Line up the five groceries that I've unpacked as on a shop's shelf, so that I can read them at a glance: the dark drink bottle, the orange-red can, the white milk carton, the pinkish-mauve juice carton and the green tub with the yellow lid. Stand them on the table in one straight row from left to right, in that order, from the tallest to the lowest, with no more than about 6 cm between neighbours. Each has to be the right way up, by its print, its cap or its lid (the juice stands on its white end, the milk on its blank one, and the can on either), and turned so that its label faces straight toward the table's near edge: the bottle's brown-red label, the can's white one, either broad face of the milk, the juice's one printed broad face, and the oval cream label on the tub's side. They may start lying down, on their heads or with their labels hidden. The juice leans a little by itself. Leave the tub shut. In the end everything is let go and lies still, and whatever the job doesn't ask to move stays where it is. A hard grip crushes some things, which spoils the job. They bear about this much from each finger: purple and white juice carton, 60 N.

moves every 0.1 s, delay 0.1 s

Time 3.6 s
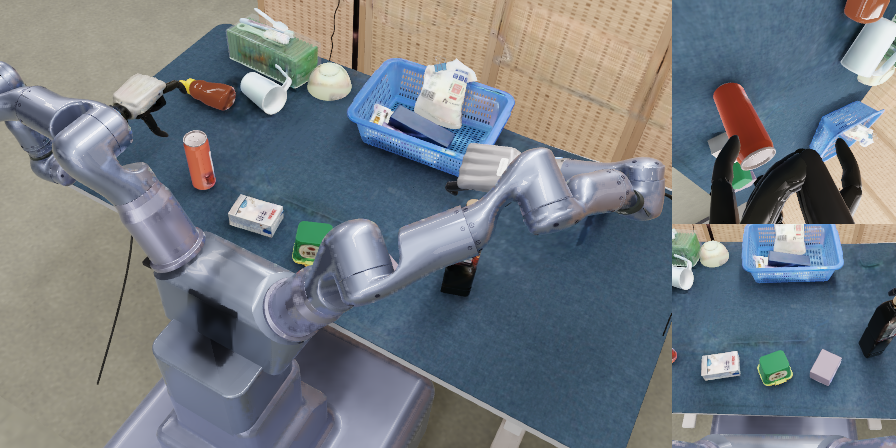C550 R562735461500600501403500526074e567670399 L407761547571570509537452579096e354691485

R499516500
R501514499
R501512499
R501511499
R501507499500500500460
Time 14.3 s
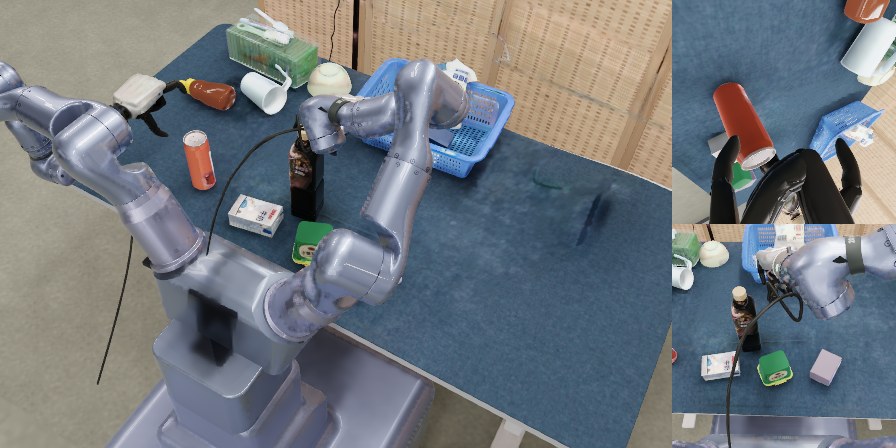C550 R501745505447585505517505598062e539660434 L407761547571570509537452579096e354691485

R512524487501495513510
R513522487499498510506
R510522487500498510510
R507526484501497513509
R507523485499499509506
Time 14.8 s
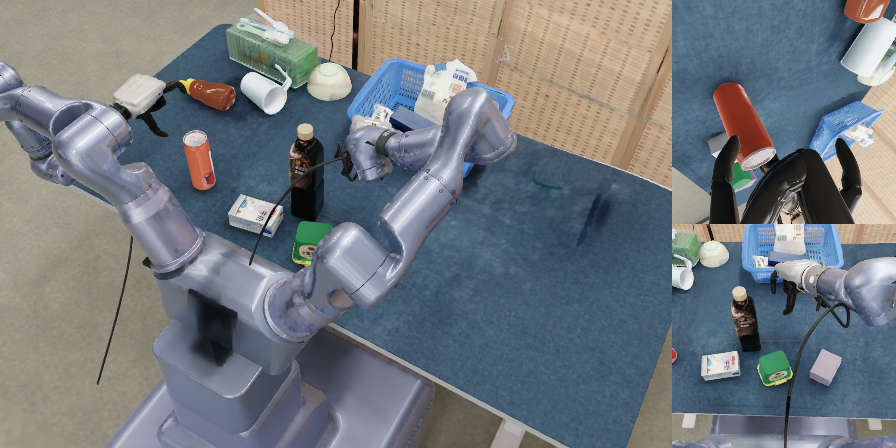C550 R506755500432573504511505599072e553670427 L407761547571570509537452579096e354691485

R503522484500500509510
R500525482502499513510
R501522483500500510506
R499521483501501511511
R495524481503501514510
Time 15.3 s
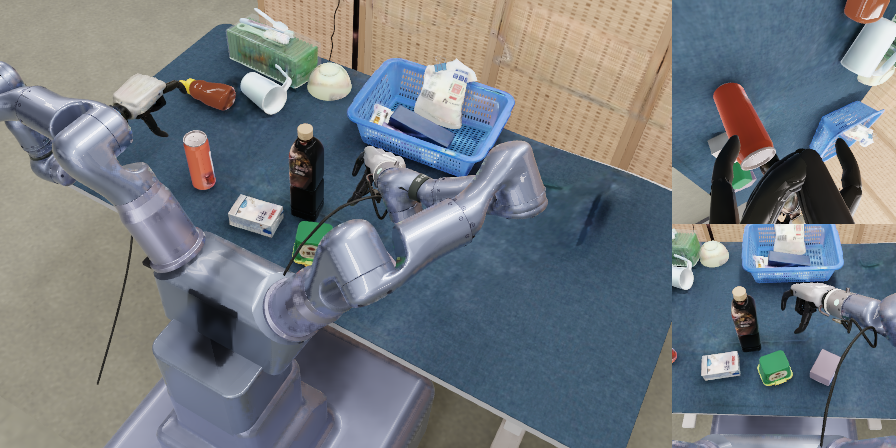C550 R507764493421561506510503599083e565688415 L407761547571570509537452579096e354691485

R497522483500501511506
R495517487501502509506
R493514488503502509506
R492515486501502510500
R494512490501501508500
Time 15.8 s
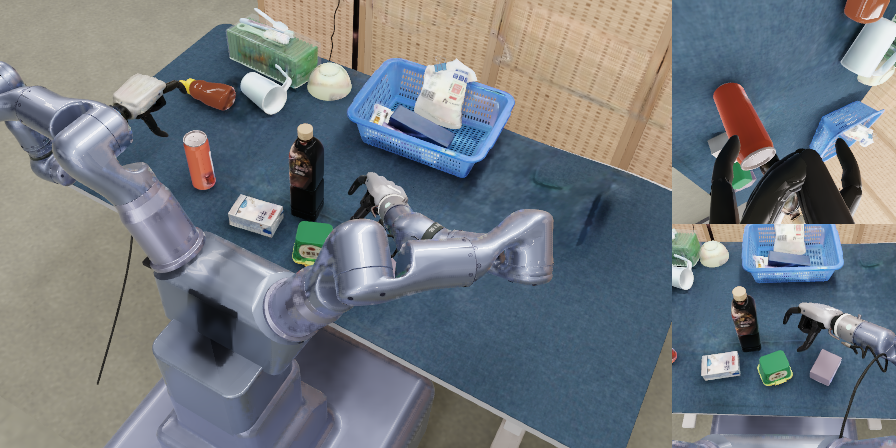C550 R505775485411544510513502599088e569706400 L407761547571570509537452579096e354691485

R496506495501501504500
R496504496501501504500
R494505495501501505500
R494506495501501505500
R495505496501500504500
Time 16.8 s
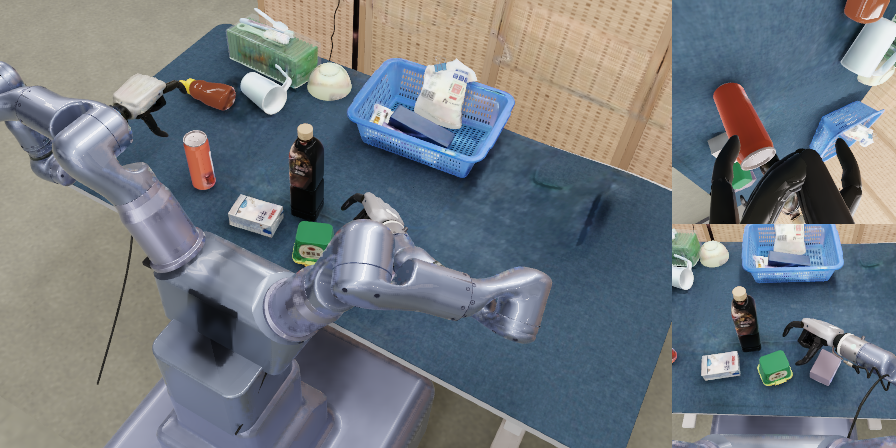C550 R502779481407534513514501599088e565720387 L407761547571570509537452579096e354691485

hold
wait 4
R491508497501500504500
R482515495502500508500
R481517496501500506500
R483513501
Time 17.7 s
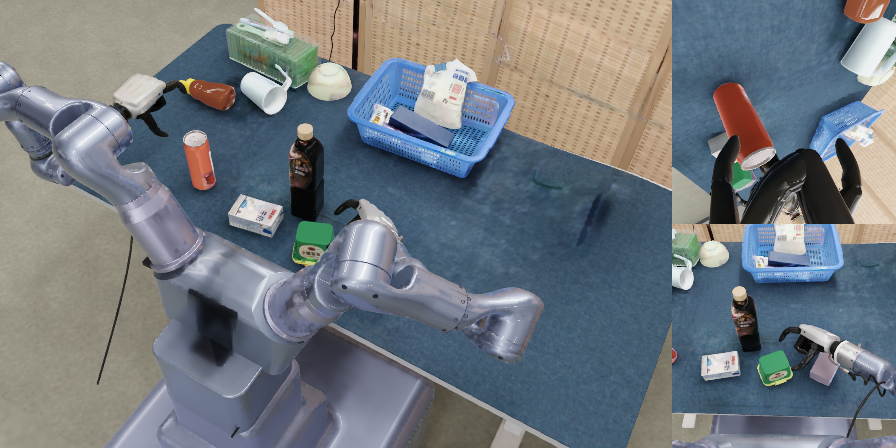C550 R496784480405526514515500599088e561727384 L407761547571570509537452579096e354691485

R487510502
R489508501
R495504501500500499460
R498501500500500499460
R500500500501500500460
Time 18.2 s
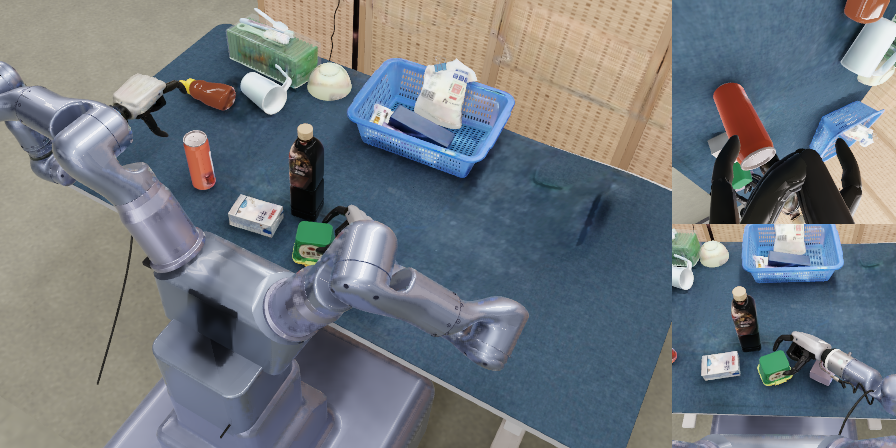C550 R492787481405526515515500599059e558732384 L407761547571570509537452579096e354691485

R499500500500500500460
R500501500500500500460
R500500500500500500460
R501495500
R501489500
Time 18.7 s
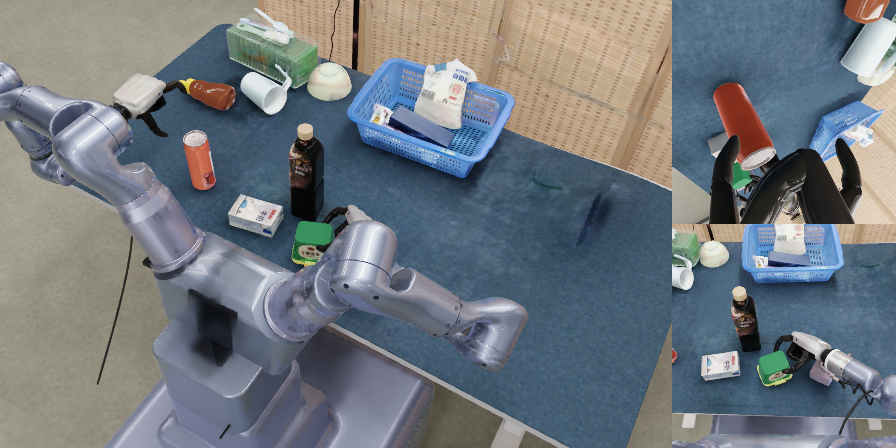C550 R492786481405526515515500599059e558731385 L407761547571570509537452579096e354691485

R500482500
R500479500
R500487501
R500496500
hold
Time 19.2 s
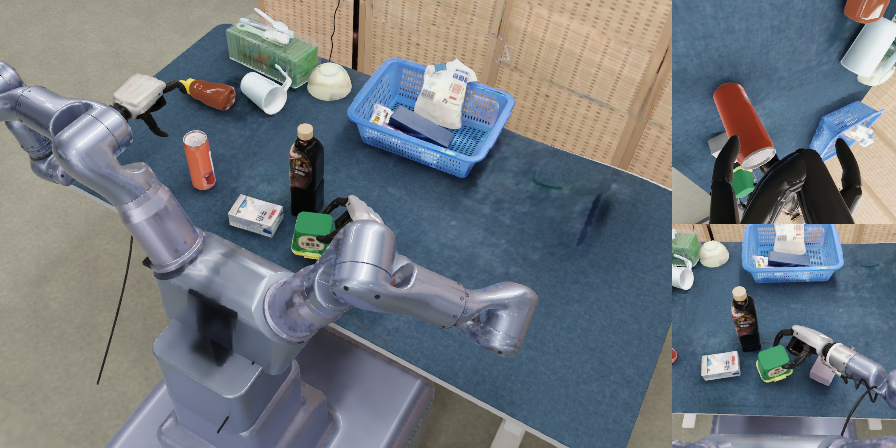C550 R492779481405526515516500599059e562726388 L407761547571570509537452579096e354691485

hold
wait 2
R510495503499501494490
R521489506498502489490
R529487512496504485490
R531488514495505483490
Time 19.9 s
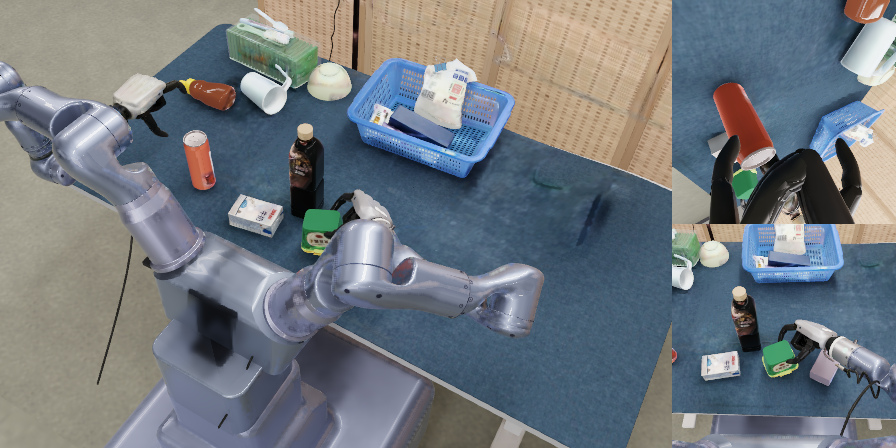C550 R500776483410540516518501598059e565718395 L407761547571570509537452579096e354691485

R518491510497503490490
R519493510497502491490
R526493512495503487490
R523492512497503489490
R521493511497502489490
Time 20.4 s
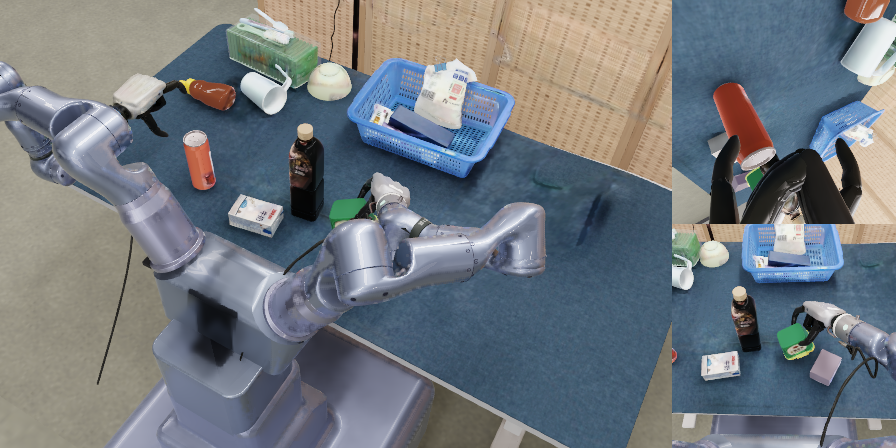C550 R511772488421559517524504597059e567703409 L407761547571570509537452579096e354691485

R528494511495503486490
R523493511497503490490
R522495509497503489490
R529497508495503485490
R533496508494504482490
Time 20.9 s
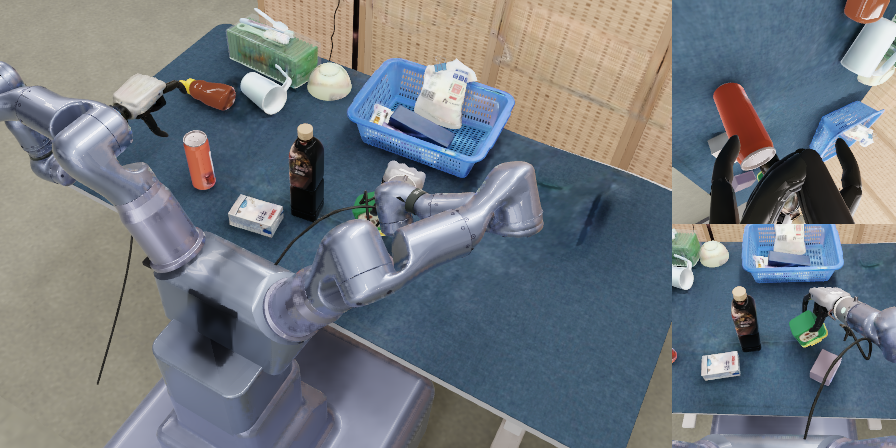C550 R524771492438577515529506595059e564691419 L407761547571570509537452579096e354691485

R531498505494504482490
R527499503494503482490
R527501501494503482490
R523502498494503483490
R521504496494503483490
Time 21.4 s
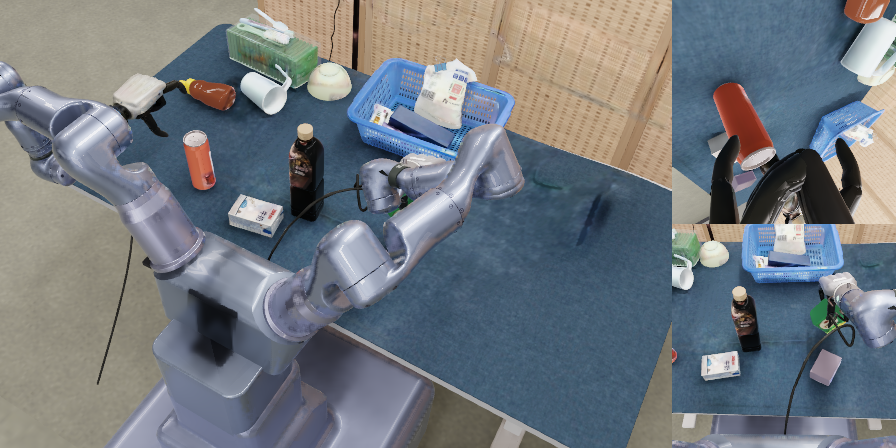C550 R541771493470595506538506592059e554686432 L407761547571570509537452579096e354691485

R519505495495503483490
R518505493495503482490
R516506492494503482490
R513507492493503482490
R511508492493503483490
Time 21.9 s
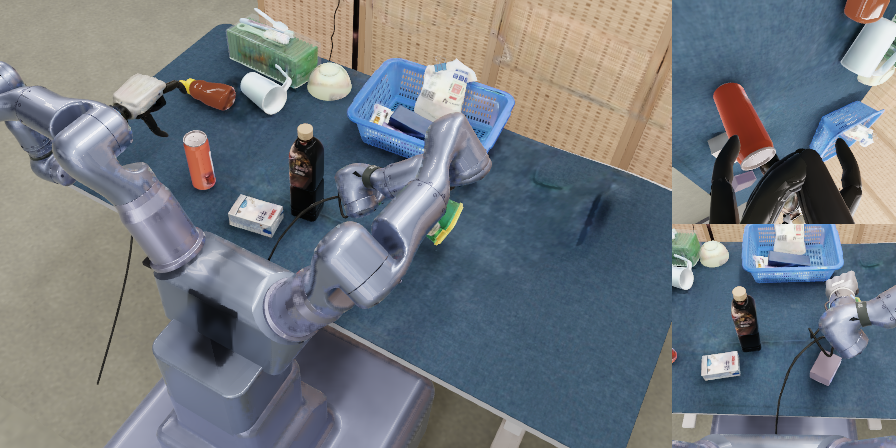C550 R549773489499600497544503590059e544690441 L407761547571570509537452579096e354691485

R510509492493503483490
R508510492493504483490
R506511492493504483490
R504515494493503485490
R503517495494502488490
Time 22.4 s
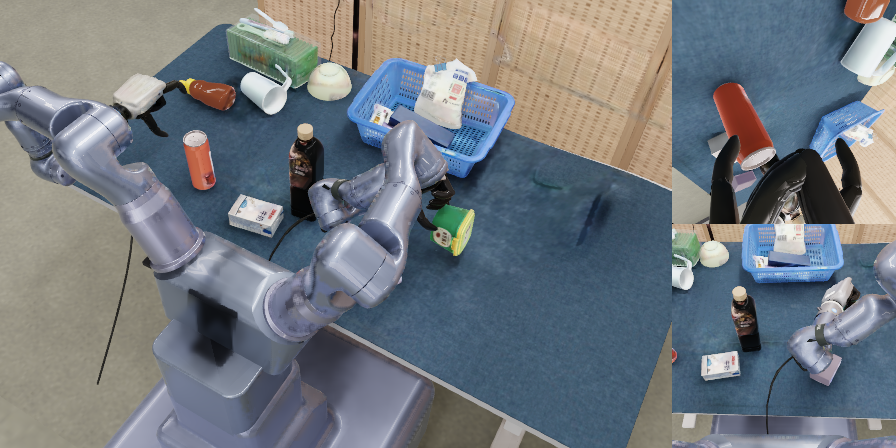C550 R554780485530594482550500587059e530702448 L407761547571570509537452579096e354691485

R501512497496501493490
R500510499499501497490
R500509500
R499510500
R500509499
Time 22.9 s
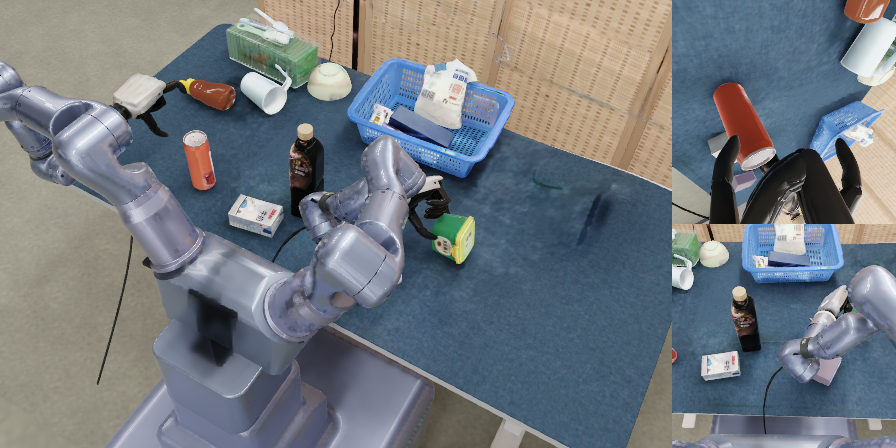C550 R554784485534592480551500586059e525709449 L407761547571570509537452579096e354691485

R500506499
R501506499
R501507500
R500509499
R500506499
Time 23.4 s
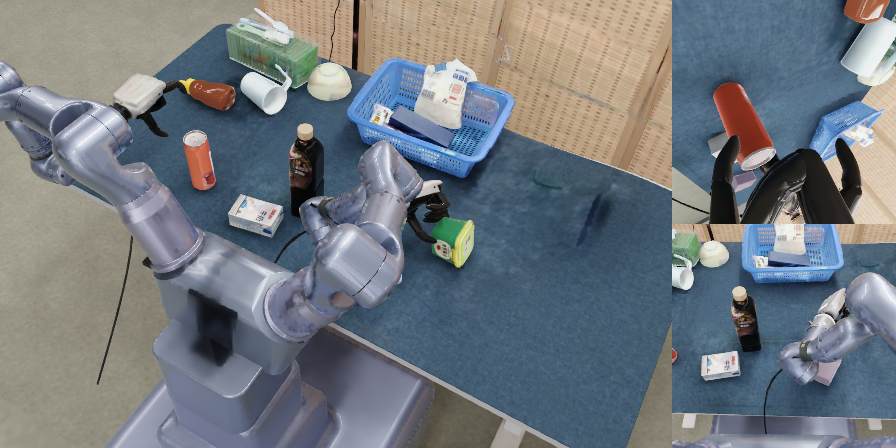C550 R554787485534592480551500586059e524711448 L407761547571570509537452579096e354691485

R501503499
hold
hold
hold
R500500500500500500533
R500499500500500500533
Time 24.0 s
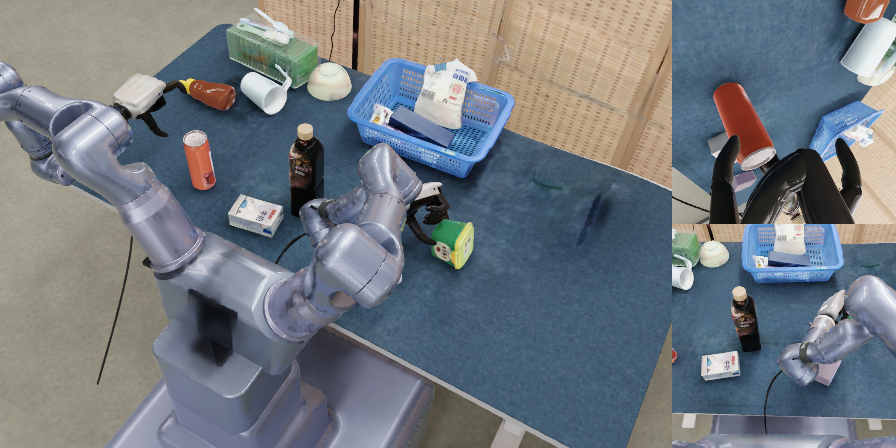C550 R554788485534592480551500586059e524711448 L407761547571570509537452579096e354691485

R500498500500500500520
R499497500500500500506
R497487502
R495477503
R497474504504500506500
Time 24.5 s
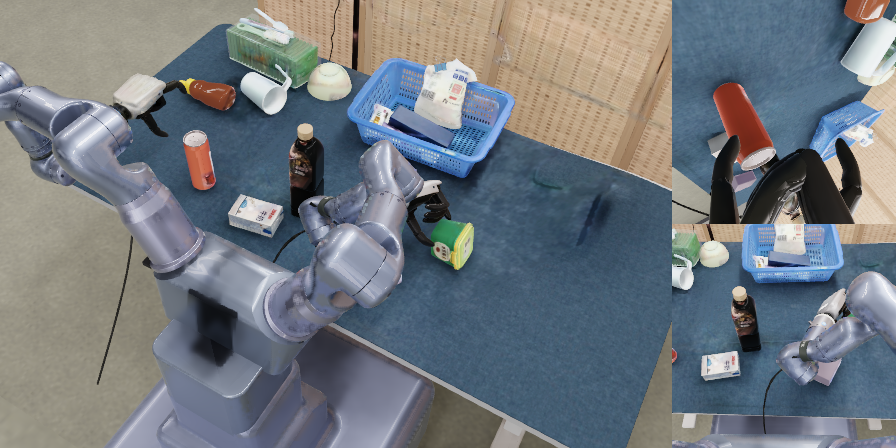C550 R553783485534592480551500586078e527708448 L407761547571570509537452579096e354691485

R499477502507500512500
R504481500509500515500
R506486498510500516500
R509490496509501516505
R510491496509501517505
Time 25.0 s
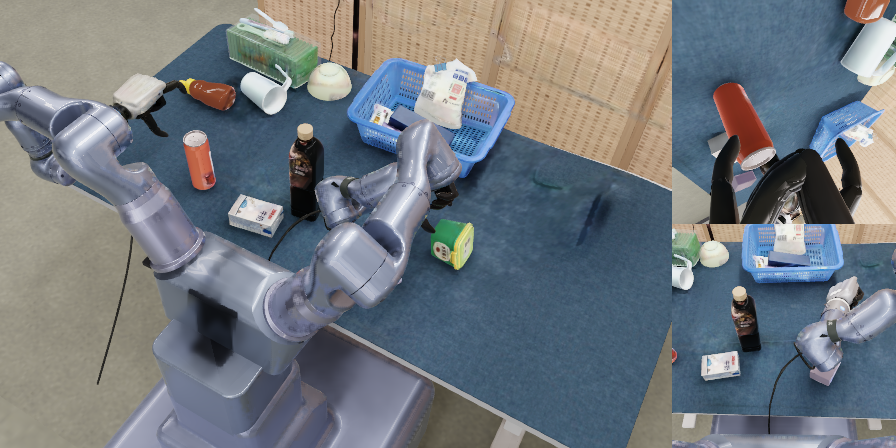C550 R554775485508600495551500586079e541695443 L407761547571570509537452579096e354691485

R510493495509500516506
R510495495508500512506
R509497495506500510505
R508498496505500509506
R508498496505500509505
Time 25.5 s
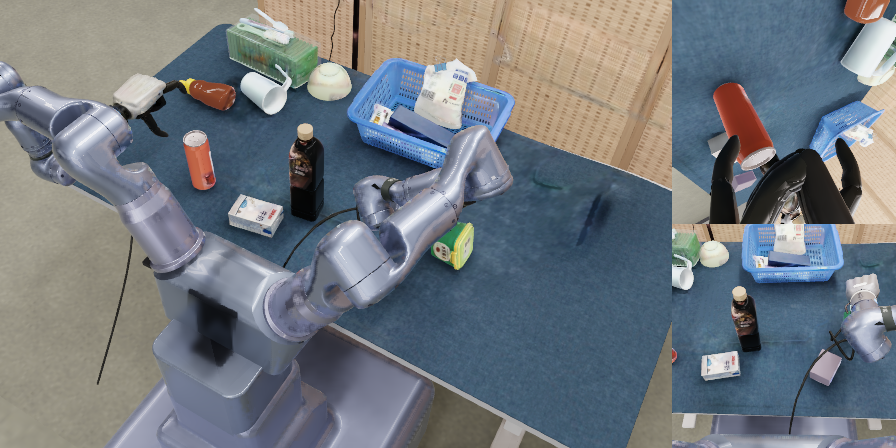C550 R558773483484598510551499586084e557688429 L407761547571570509537452579096e354691485

R506498496505500509500
R506498496504500508500
R504499498502500504500
R502499499
hold
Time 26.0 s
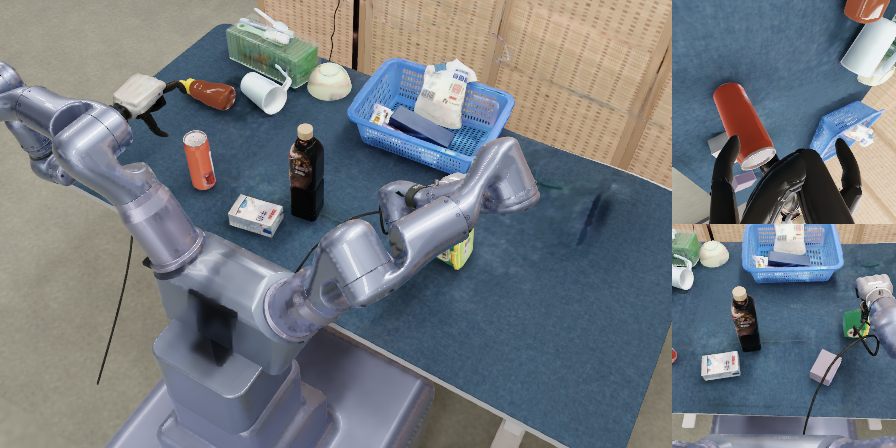C550 R560772482476596514551500586084e563685420 L407761547571570509537452579096e354691485

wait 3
R504500497504500507508
R509501495508501513508
R514502491509502514505
R512502492509501515500
R511504492508500515500
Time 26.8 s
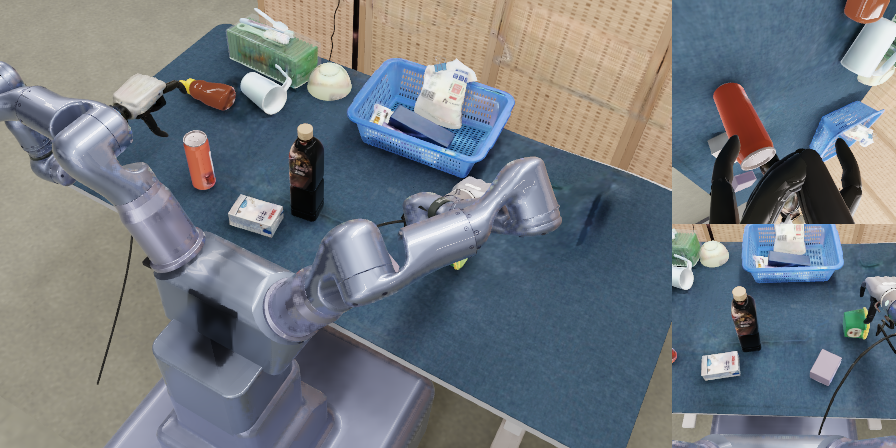C550 R563773480456586527552499585088e568685406 L407761547571570509537452579096e354691485

R511504493508500515500
R508506493509500515500
R507507494509500514500
R502512496507500512500
R497516499505500510500
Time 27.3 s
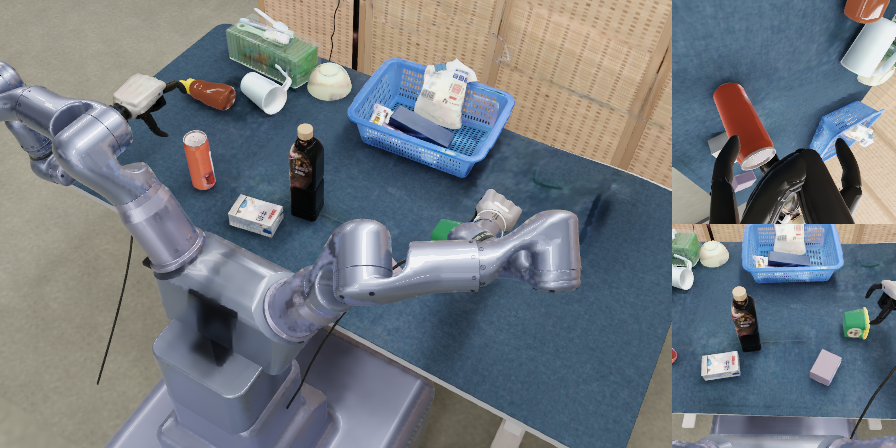C550 R567775478437566541553499585088e571689387 L407761547571570509537452579096e354691485

R493517502503500505500
R493517504
R493513504
R495511503
R497505502500500500460
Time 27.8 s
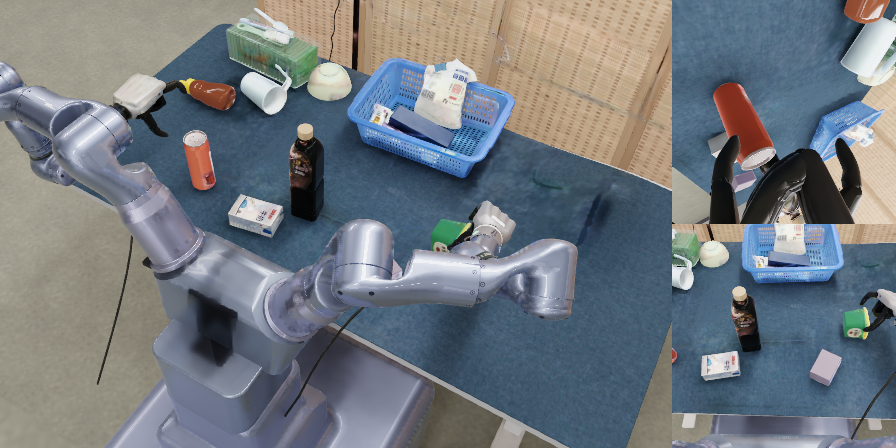C550 R564783479434562543554499584089e571698385 L407761547571570509537452579096e354691485

R498502501500500500460
R500500501500500500460
R499500501500500500460
R499500501500500500460
R499500501500500500460
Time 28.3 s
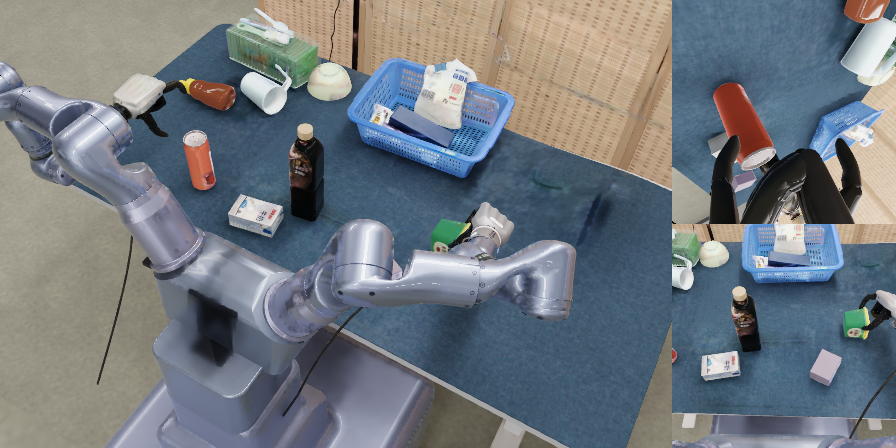C550 R564783479434562543554500584069e571698385 L407761547571570509537452579096e354691485

R499495501
R499489501
R501481501
R502477501
R502485501
